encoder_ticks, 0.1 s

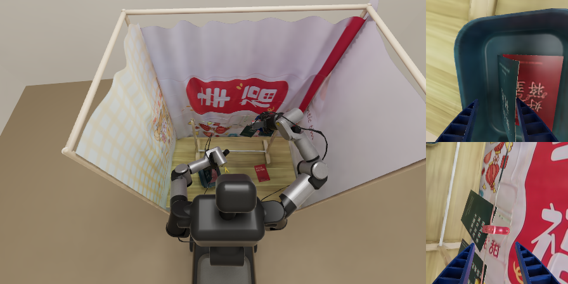R joints -90 -74 44 -83 86 -82 19, 535 -220 491, 49 32 -81, 81 17 55, 49. L joints -66 23 -64 -72 51 100 15, 392 115 91, 4 33 -94, 26 -92 -31, 45. Camera -108 45 1456, 47 1 -88, -1 -100 -2
1027,1209,2553,1106,3025,1117,2268,49,1296,2305,1319,1229,2626,3185,2221,45

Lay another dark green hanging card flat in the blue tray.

1027,1209,2553,1106,3025,1117,2268,50,1295,2304,1319,1229,2626,3187,2219,46
